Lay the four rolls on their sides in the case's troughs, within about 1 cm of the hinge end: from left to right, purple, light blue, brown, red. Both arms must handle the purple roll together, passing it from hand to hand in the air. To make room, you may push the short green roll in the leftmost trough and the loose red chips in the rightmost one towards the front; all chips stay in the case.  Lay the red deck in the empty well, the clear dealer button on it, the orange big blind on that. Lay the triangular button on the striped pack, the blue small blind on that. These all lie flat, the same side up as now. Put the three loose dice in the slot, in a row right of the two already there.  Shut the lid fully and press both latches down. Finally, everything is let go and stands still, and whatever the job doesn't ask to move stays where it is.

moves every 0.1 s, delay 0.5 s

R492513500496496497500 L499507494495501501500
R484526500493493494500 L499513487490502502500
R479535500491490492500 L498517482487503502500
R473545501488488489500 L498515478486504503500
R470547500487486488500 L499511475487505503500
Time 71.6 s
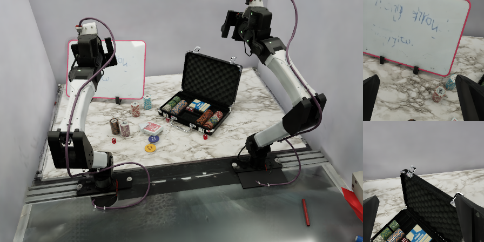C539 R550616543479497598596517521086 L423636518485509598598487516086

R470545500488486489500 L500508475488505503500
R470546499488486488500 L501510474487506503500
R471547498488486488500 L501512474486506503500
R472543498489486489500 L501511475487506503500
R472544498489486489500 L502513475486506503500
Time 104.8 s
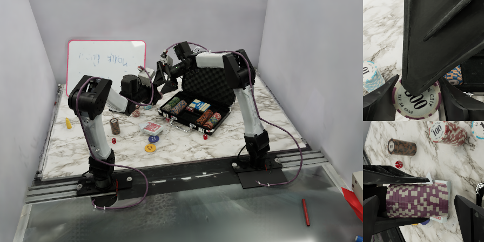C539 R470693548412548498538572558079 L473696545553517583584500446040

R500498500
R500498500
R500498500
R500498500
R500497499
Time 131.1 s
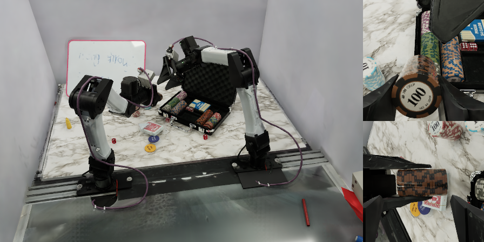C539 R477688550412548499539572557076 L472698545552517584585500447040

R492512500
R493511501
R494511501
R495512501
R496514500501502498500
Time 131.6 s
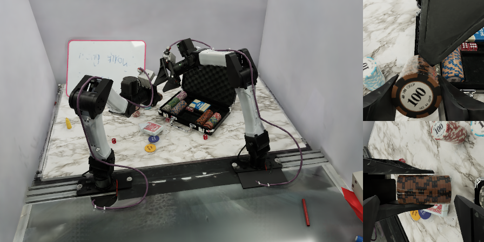C539 R473690549412547498537573558085 L472698545552517584585500447040

R496513501501502498500
R498510502501502498500
R499508503501503498500
R500506503501503498500
R501506503501503498500
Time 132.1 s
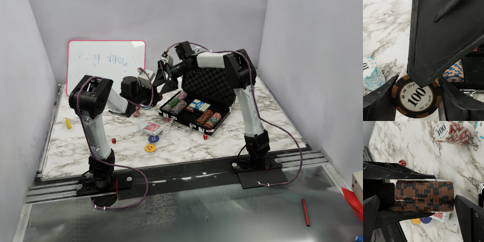C539 R471692547411546497536573558085 L472698545552517584585500447040

R501505503501502498500
R501504502501502498500
R500503502
R500502501
hold
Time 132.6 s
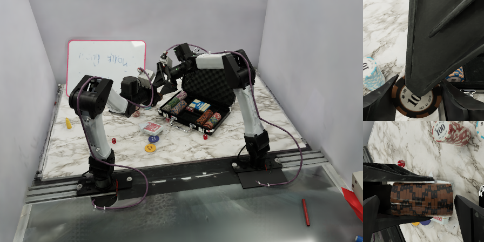C539 R470694547411546497536573558085 L472698545552517584585500447040

hold
R500500500500500500460
R500500500500500500460
R500500500500500500460
R500500500500500500460
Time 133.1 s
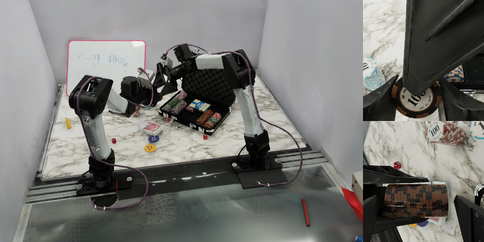C539 R470695548412547499538572558085 L472698545552517584585500447040

R500500500500500500460
R500500500500500500460
hold
hold
hold
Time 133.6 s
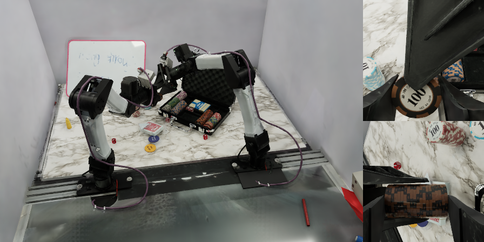C539 R470695548412547499538572558067 L472698545552517584585500447040

hold
L500500501500500500522
L500500501500500500522
L500500500500500500522
R500496499 L500507499497500501500
R499491499 L499514498494500502500
R499490498501498502490 L499516498493500502500
R499490498501498502490 L499516498494500502500
R499490499501498502490 L492512487494500502500
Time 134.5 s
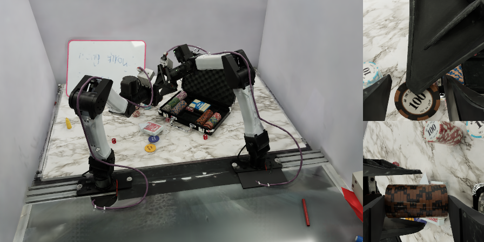C539 R470697548413549500540572557067 L472695545552513584585501447060

R499490499501498502490 L485506476496500501500
R498490499502498503490 L481504472495497501500
R498489500502498503490 L480501473495495500500
R507485505504499502490 L485505487492490499500
R517481511506500501490 L487514496487486499500
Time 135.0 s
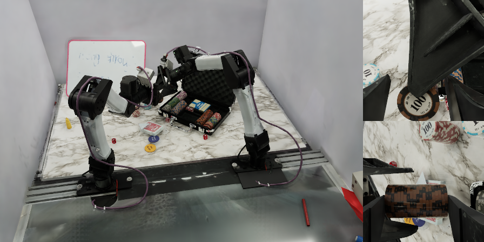C539 R471698548413550499541572556067 L472695545552514584585501447061

R532484513511501499490 L489522504483482499500
R544487513514502497490 L491520510483480499500
R543488512514502497490 L494510512487482498500
R547496508514502496490 L493510515488482498500
R547507505515502494490 L492515513487482499500
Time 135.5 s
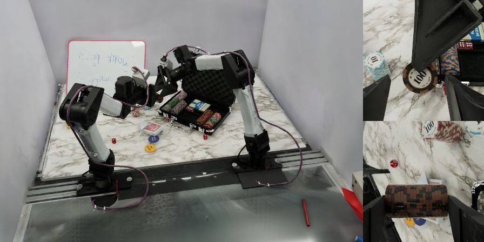C539 R471697547413549498539572557067 L467692538549516586587500451061

R550516503514503492490 L493516513487482499500
R551516504516504491490 L494514513487482499500
R553512510519505492490 L493513513487481498500
R552510511519505492490 L493513512487481498500
R552510512521505492490 L493514511487481499500
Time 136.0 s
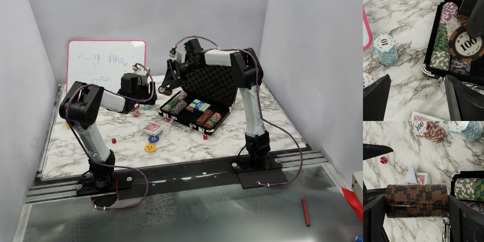C539 R483691552413549506539562568067 L465696541532528590595493468061

R552510513521504492490 L493516511487481499500
R551512512521504492490 L493516510487482499500
R552512513521504492490 L492516510487481499500
R552513514521505491490 L492516509487481500500
R550512513521504491490 L493515508487481500500
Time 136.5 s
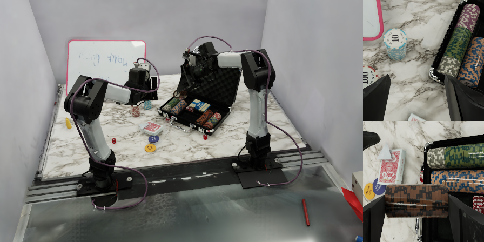C539 R500694551416553514544548576067 L464697546516539591599489487061

R551514513521504491490 L493516508486480500500
R551516512521504491490 L492517508485479500500
R543515511518504492490 L491517506487481500500
R537520510515503493490 L490519506486480501500
R531523510514502494490 L489520505484478501500
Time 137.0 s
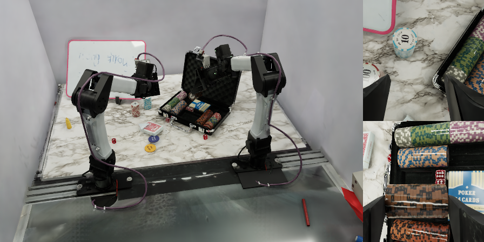C539 R517696553420553527547529583067 L463699551500549587599487507061

R524529509511502496490 L489519509483475501500
R518533507508501497490 L488520509482474501500
R509530506506501498490 L485522505480473502500
R505529506505500499490 L483523501480474503500
R505526505503501499490 L481521495483478504500
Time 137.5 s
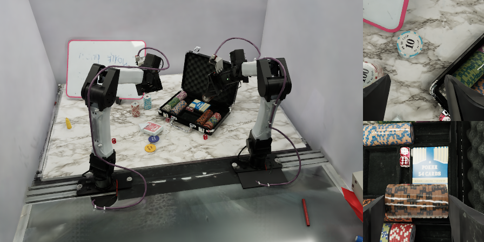C539 R532700555424552539551510585067 L463700557486560578595486528061

R505521504 L478521492483479505500
R505515503 L478519491484480505500
R505512503 L481516496485481505500
R504513499 L482517492487485506500
R502514496 L481517486489489506500
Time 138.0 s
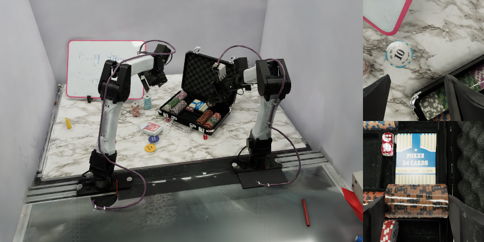C539 R537709556426551543552503586067 L465701565472572563585488552061

R501515493 L482515483491493507500
R501514491 L484510487494495506500
R501511492 L486509491495496506500
R500508495 L487509492496496506500
R501505498 L488508493496496505500
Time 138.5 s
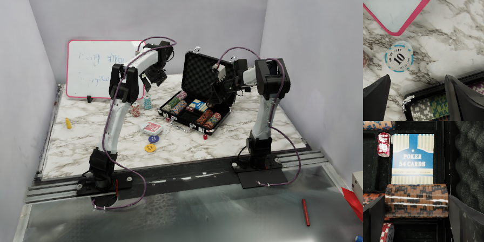C539 R536710557426550544552501586067 L464704568464579549575493566061

R501506498 L491508496497497504500
R502507498 L494508498498499503500
R503507498 L498506500
R503507498 L500504500
R502506498 L502501501
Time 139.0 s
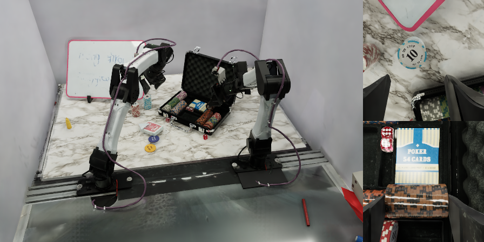C539 R536711555426551544551501586067 L462705565460580544572499569061

R501504499 L502501501
L503500502
L502500502
L502500502
L502499501
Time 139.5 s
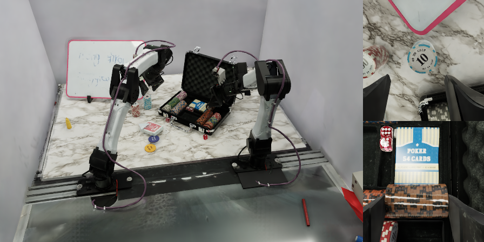C539 R536712555426550545552500585067 L459706564456580541571503571061

L502498500
L502498500
hold
hold
R500500499 L497509505
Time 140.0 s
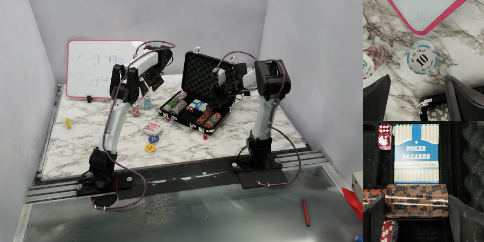C539 R537713555427551545553501585067 L459707564456580541571502571061

R499500498 L494520509
R499505498498499500490 L494530510
R500510499496499500490 L493534509
R500511499496499500490 L496525509
R500514499495499500490 L499522507
R500515499495499500490 L501519506
R499515499495499500490 L501519503
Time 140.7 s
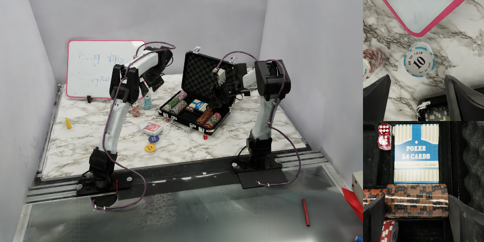C539 R537713555427551546553501585067 L459709565456580542571502570061

R499513499495499500490 L501515503
R499510499496499500490 L501512503
R499509499497499500490 L501512503
R499508499497499500490 L500513501
R499507499497499500490 L500513501
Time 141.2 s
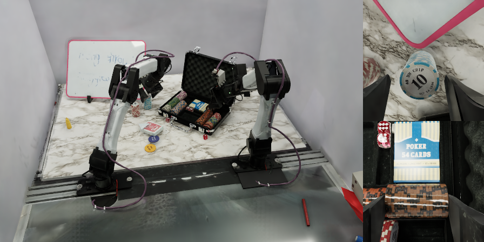C539 R537715555427552545554502584067 L457719566456580541571503570061

R499508499497499500490 L500514500
R499506499497499500490 L500510501
R499504499 L500509500
L500507500
L499507499
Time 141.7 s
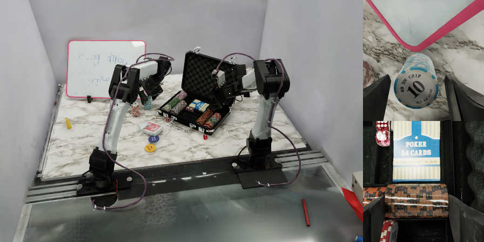C539 R537716555428553544554503584067 L458722567456579542571502570061

L499506499
R500501498 L499506499
R500501498 L499505499
R500501498 L499504499
R500501498 L500503499
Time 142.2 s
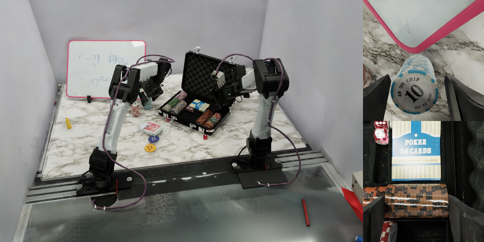C539 R537717555428554544554504584067 L458724567456579543571501570061

R500501498
R500501497
R500501498
R500501498
R500501498
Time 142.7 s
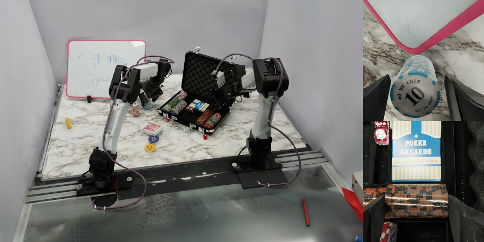C539 R536717555427554543553504585067 L457725567456579542571502570061

R500501498
R500501498
R500501498
R500501498
R500501498
R500501498
R500500498
R500500498
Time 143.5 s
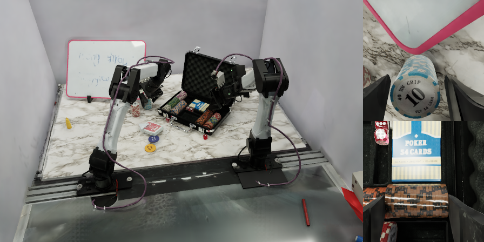C539 R536717555427554543553504585067 L458725567456580542571502570061

R500500498
R500501498
R500500498
R500501498499500500514 L500500500500500500460
R500500498499500500509 L500500500500500500460
R500501498499500500508 L500500500500500500460
R502499503 L500500501500500500460
R502499503 L500500501500500500460
R502499503 L500500501500500500460
R502493504504501500500
R502487504506501500500
R500478505508501501500
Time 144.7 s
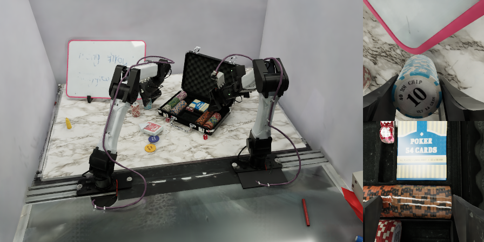C539 R536718554426554541552507585077 L457725567456580542571502570040

R498470505509501501500
R489466506506501503500 L500497495
R481465506502501504500 L499495490
R470467508495501505500 L499489487
R464469509490501505500 L498483484
R471478508490502504500 L498482484
